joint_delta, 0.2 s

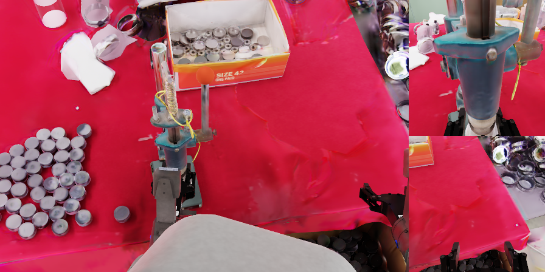R joints -8 14 2 -124 6 62 6, 464 -243 147, 79 9 -61, 13 -99 2, 70. L joints 20 4 22 -104 -2 7 31, 452 177 86, 96 15 -23, 15 -99 -1, 44. Camera -29 6 994, 53 12 -84, 22 -97 0

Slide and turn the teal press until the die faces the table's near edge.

L502500497499500500502516
